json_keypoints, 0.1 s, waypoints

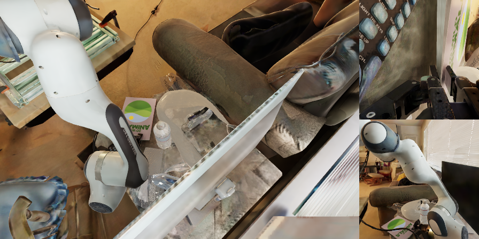R 461 -3 23, -45 72 -52, -33 41 85, 15. Camera 797 -120 814, -30 34 -89, 75 67 0
{"arm": {"points": [514.3, -90.2, 86.3, 466.4, -10.5, 8.5, 454.7, 3.8, 38.2]}}

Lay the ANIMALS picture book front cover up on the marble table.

{"arm": {"points": [516.7, -92.3, 88.2, 466.9, -9.2, 16.7, 460.2, -1.0, 33.6]}}
